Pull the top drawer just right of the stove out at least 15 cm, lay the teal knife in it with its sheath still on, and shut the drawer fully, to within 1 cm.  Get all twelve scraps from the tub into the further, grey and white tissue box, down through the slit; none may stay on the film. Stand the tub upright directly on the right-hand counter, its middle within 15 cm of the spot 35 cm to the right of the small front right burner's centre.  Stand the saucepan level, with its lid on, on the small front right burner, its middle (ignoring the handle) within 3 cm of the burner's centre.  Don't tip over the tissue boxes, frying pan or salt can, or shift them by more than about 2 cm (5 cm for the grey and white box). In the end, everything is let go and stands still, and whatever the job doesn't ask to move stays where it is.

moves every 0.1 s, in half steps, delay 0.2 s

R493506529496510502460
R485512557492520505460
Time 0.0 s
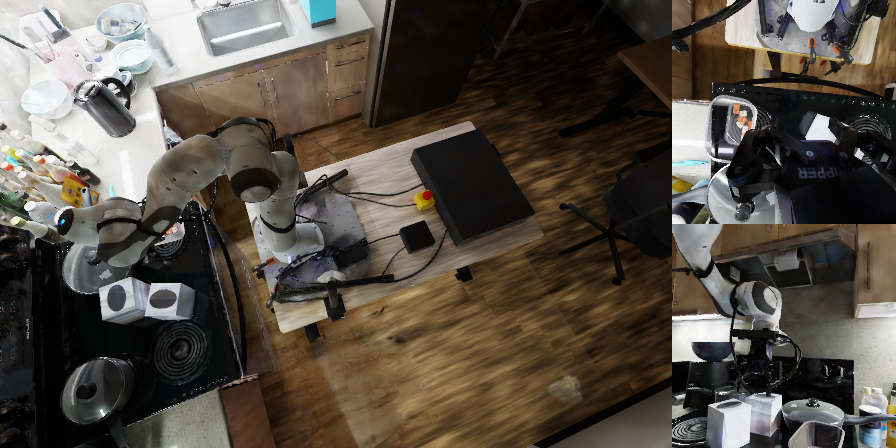C567 R354765337524597509545497411088e448661363

R478516579491528506460
R478518590487532509462
R478518590485534509472
R480516582485532509481
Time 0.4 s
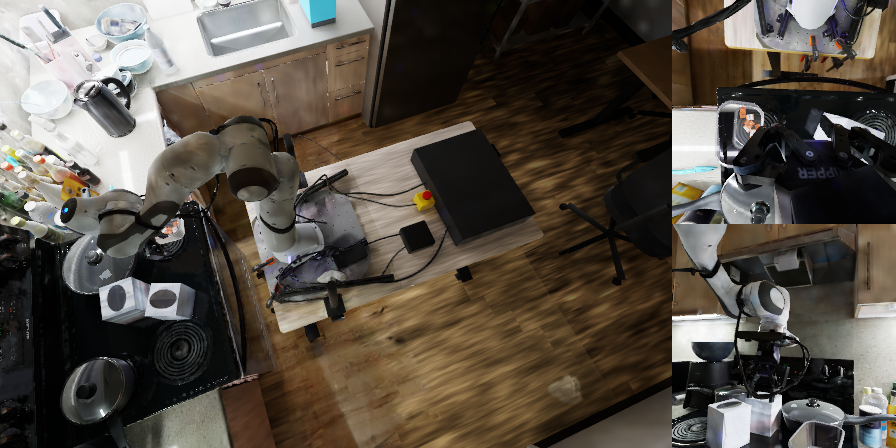C567 R352767345523597506537496407059e448661363

R480516582485530509491
R480516582485530512500
R480516580485530512500
R479518581486530510500
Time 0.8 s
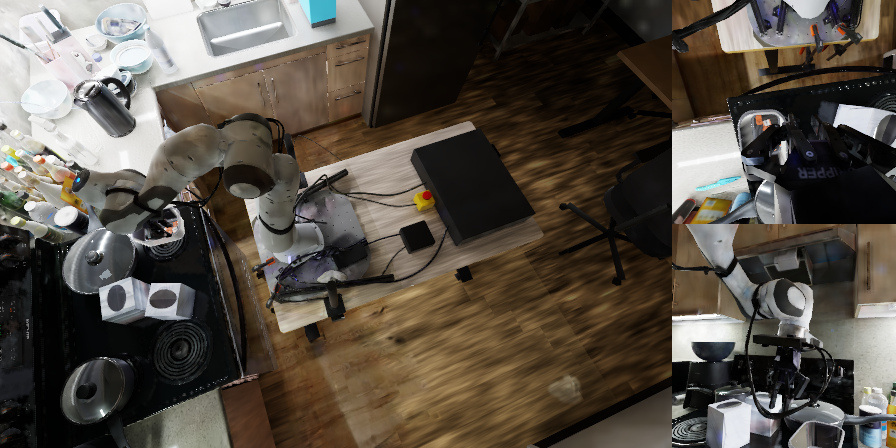C567 R348770359520598496521492402036e448661365

R476518582485530509500
R473518583485530509500
R470520583485530509500
R468520587486532510500
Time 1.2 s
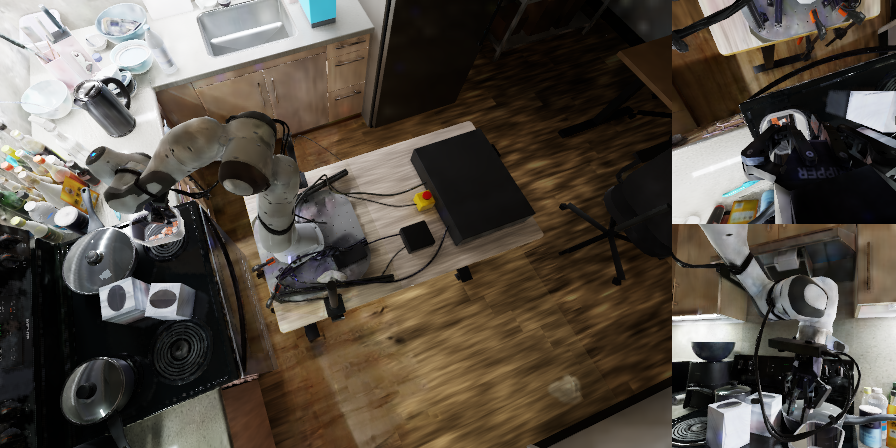C567 R346772372515598487505487401036e447662367

R466520587487530509500
R463520588487530509500
R461522591487532509500
R458522587490530508500
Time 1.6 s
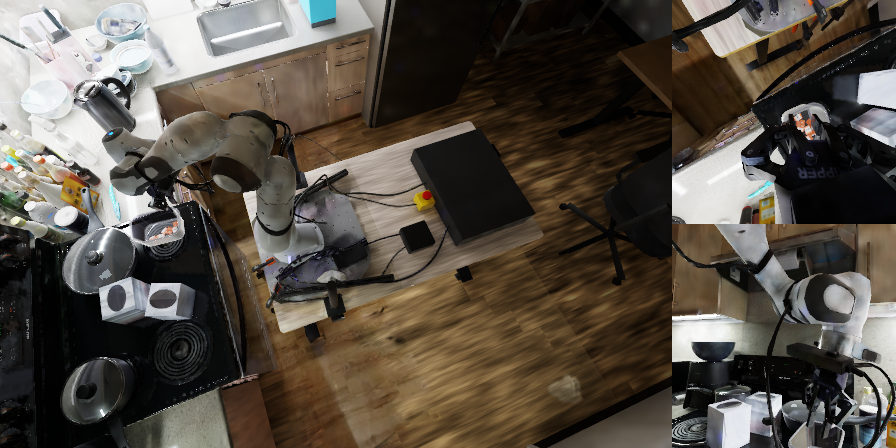C567 R343775385508597479489480403036e444662369

R460530588490530508500
R458534587489530510500
R460536581490528508500
R461542584489530510500
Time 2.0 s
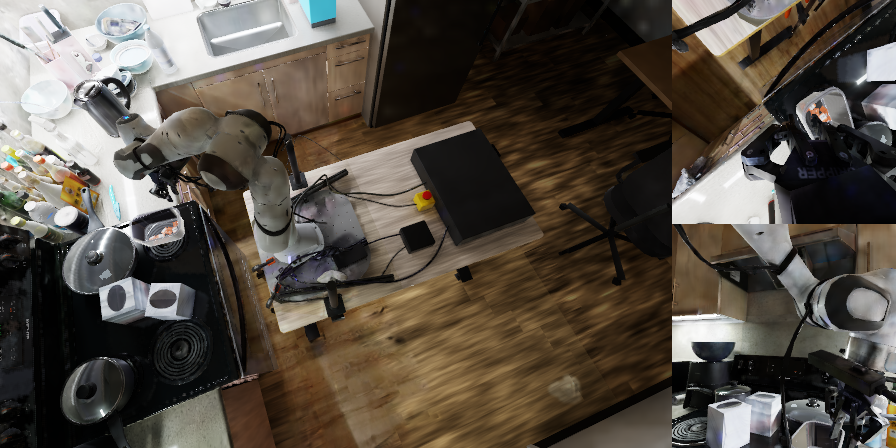C567 R340779398500596472473473408036e438663370

R458548585488532511500
R463544573491526511500
R464552574489526514500
R463556573488528519500
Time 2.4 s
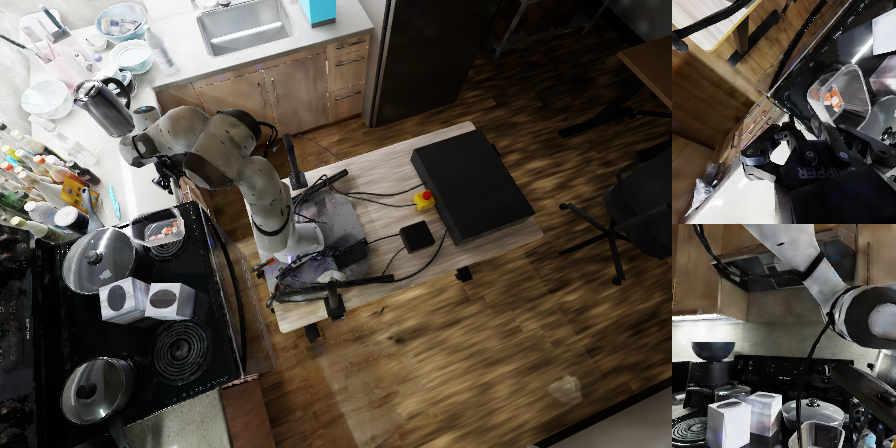C567 R337785408490594466460465415036e430664372

R466546561489524517500
R469554563489524517500
R466560564489526521500
R469552556491522518500
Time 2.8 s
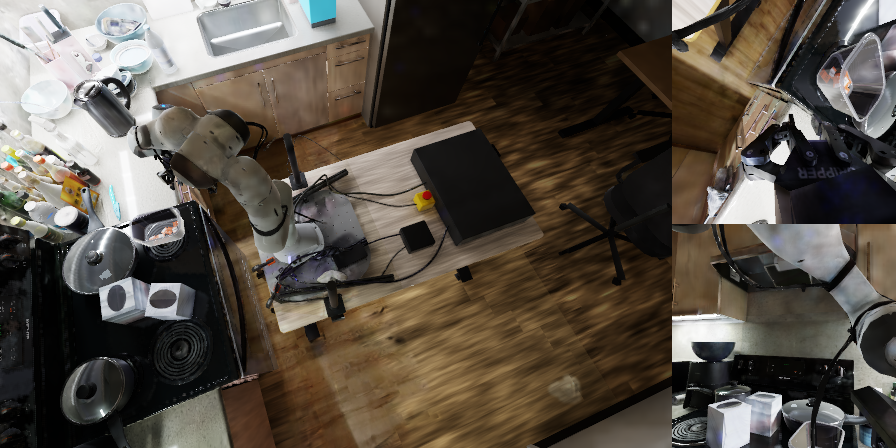C567 R333793416478590462451456425036e421667374

R471564557491524518500
R467570555490526520500
R467562548491522518500
R469572552491522518500
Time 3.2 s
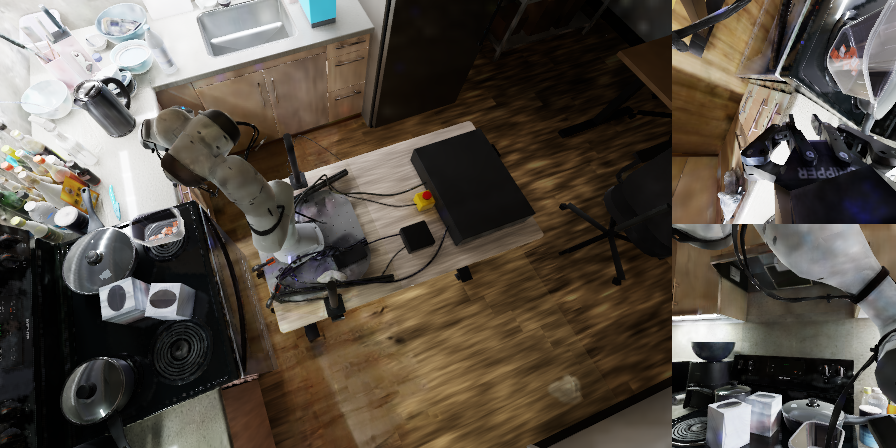C567 R331801423464584460446446436036e413671377

R467576552488524519500
R468566543488522519500
R468572546487522520500
R466574549486524522500
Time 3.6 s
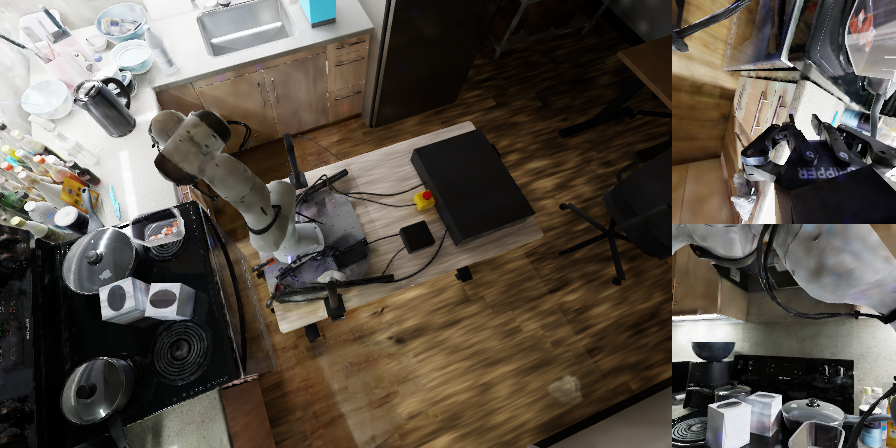C567 R328811429451578461443438447036e405677382

R468564546487522520500
R470570547487522520500
R468568546487522520500
R468564543488522519500
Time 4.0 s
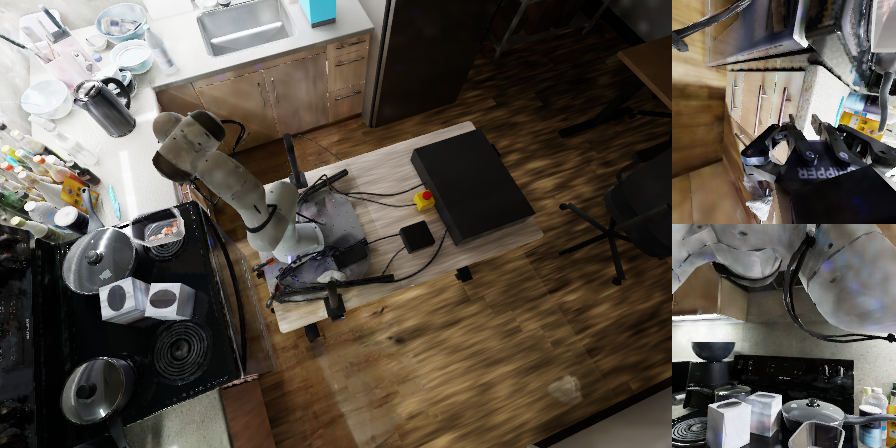C567 R326821434441571462442430458036e399684388

R473548535493514515500
R475540532494512513500
R474532529494512513500
R476526527496512514500
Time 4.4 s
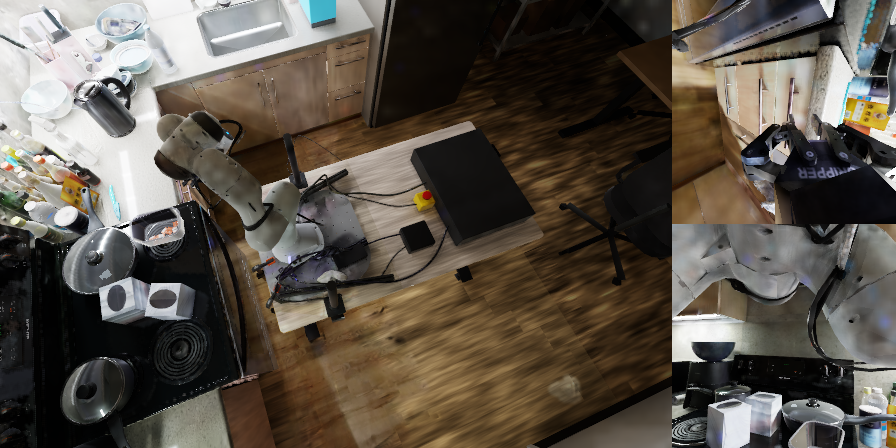C567 R324831439431564465444423470036e393693395

R479526525497510512500
R483522523498508511500
R484520521496506510500
R483518520496506510500
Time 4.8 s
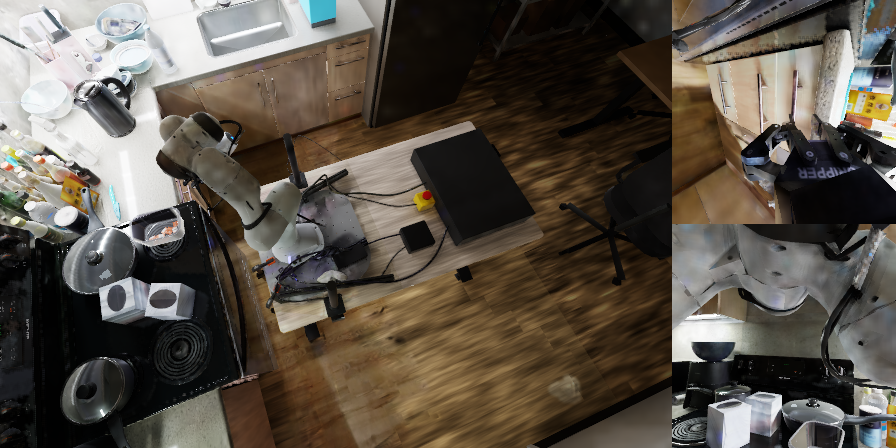C567 R322835441427560468445420476036e392698398

R483516520498506511500
R484516518499506509500
R486512515500504507500
R488508511500502507500
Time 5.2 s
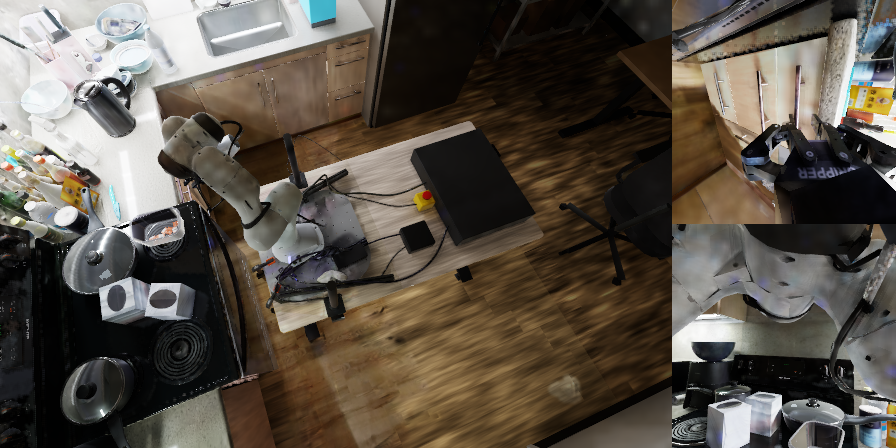C567 R322838443424557469447418479036e391700400

R488502511
R489500510
R491498511
R490498508
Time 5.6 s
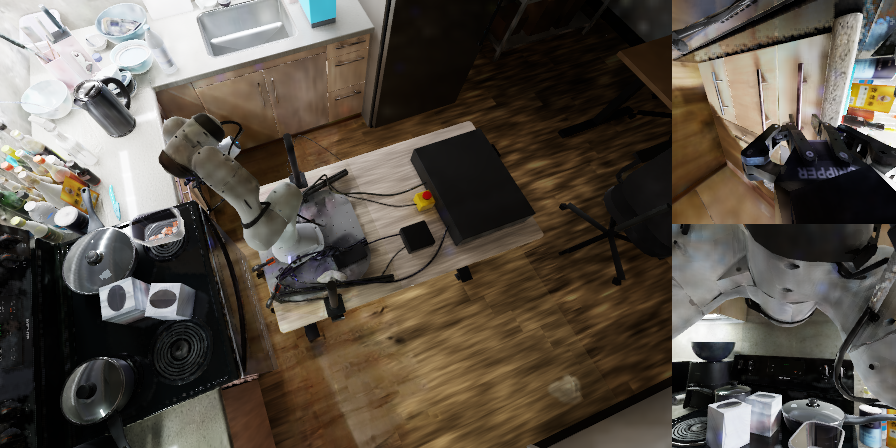C567 R321839443423556469447417480036e390702401

R493500507
R495500504
R498502503
hold
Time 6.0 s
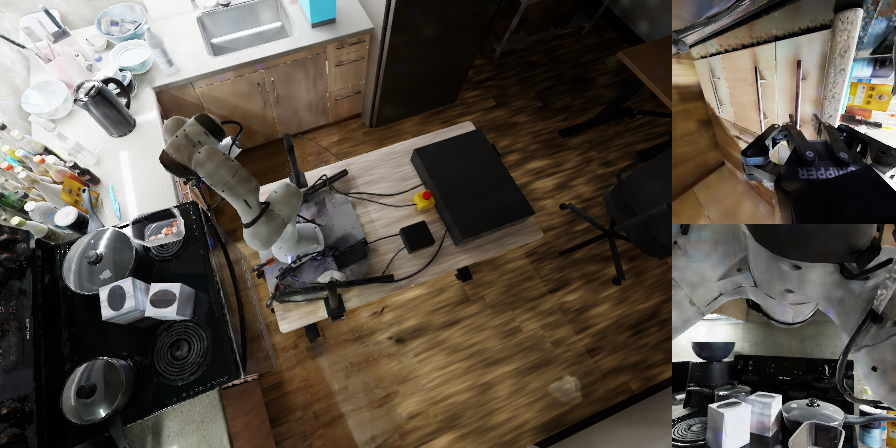C567 R320839444422555470449416480036e390703402

hold
hold
hold
hold
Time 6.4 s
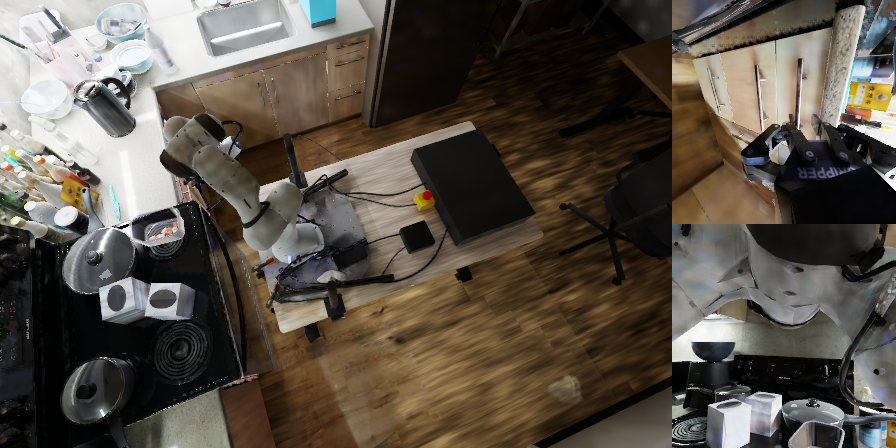C567 R320839445422554470450416480036e390703402

R487508494499500502500
R474516488498500503500
R463526483496500507500
R459534483497500508500
R470530491498500506500
R474528493498500506500
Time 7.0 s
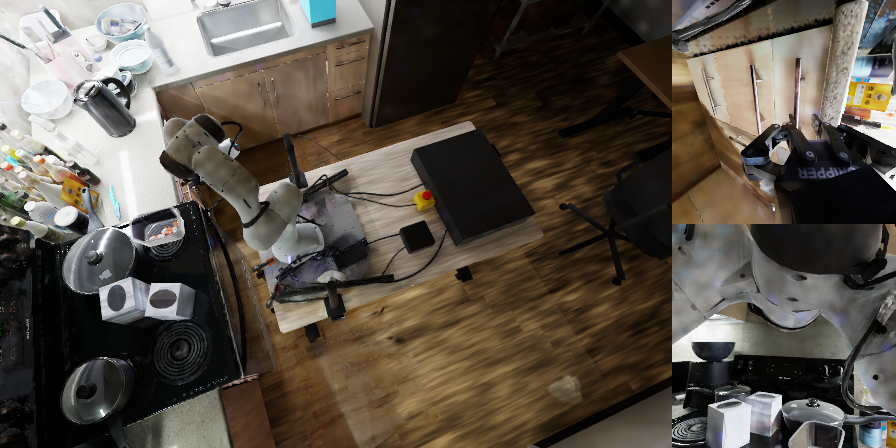C567 R316841443420552470451415481036e389705403

R474522495
R474520495497500505500
R481514497
R484514499
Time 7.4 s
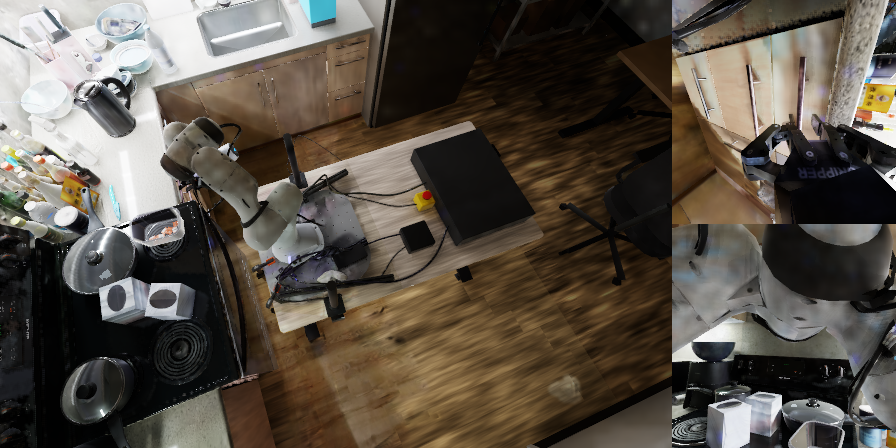C567 R312845441419549469454413482036e387710403

R486512500500500504500
R484512499
R485512498
R484514495498500503500
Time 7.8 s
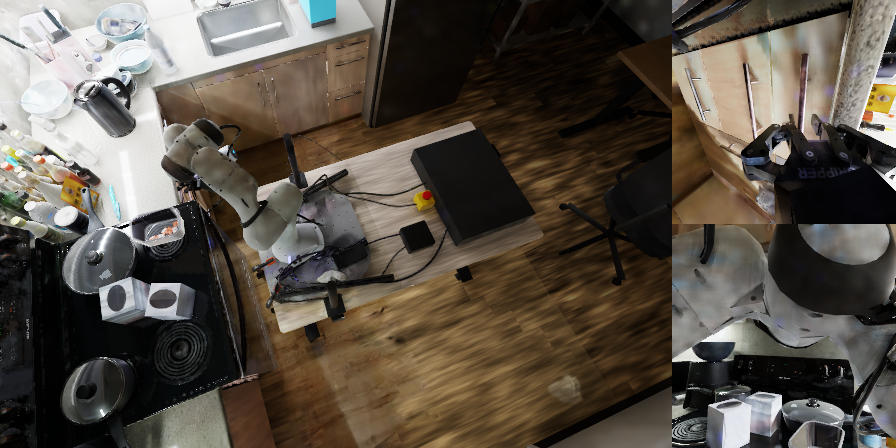C567 R309846440418548469456412483036e386712404

R486512496
R491508499
R494506501
hold
